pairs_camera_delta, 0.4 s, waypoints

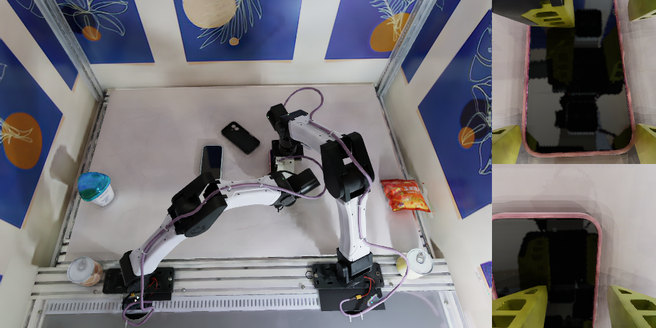R 144 -17 1085, 8 39 92, 100 -4 -7, 39. L 123 64 1047, 4 -16 99, 100 2 -4, 75. Camera 952, -1 -51 -86

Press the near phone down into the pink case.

R: position x=-14 y=-26 z=-14 rotation rx=+5.8 ry=-3.4 rz=+2.1 grip=-1 | L: position x=+2 y=-2 z=-1 rotation rx=+0.5 ry=+0.7 rz=-0.3 grip=-14
